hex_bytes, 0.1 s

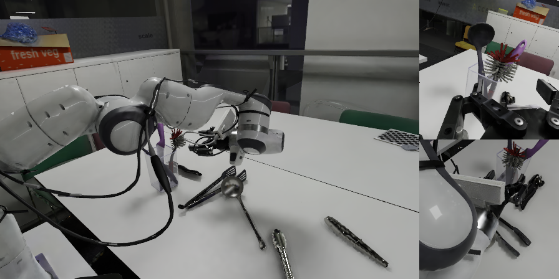R -86 402 906, -89 13 44, 40 -26 88, 88. Camera 627, -3 41 91, 100 6 0

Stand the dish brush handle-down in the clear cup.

800800800800800800011
